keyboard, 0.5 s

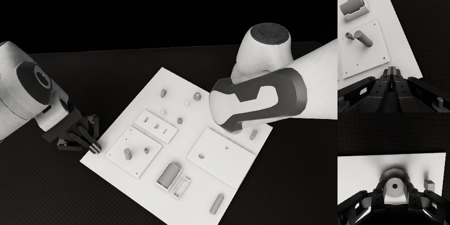R 184 732 402, 0 100 0, 81 0 -59, 31. L -194 741 321, 47 84 -27, -77 24 -59, 1. Camera 771, 0 87 50, 100 0 0

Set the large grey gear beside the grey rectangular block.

R> z20 L> x1
